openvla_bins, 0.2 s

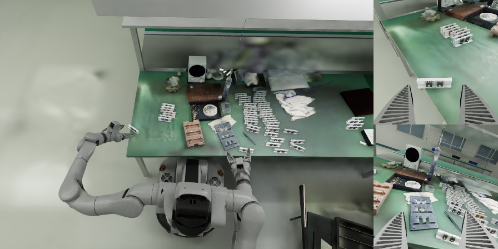R 307 153 1306, 8 -61 79, 96 -17 -22, 119. L -397 41 1494, 40 -15 91, 81 52 -27, 104. Camera 1378, 2 -51 -86

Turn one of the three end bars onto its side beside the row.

128 128 128 128 128 128 253 126 128 131 125 128 130 222
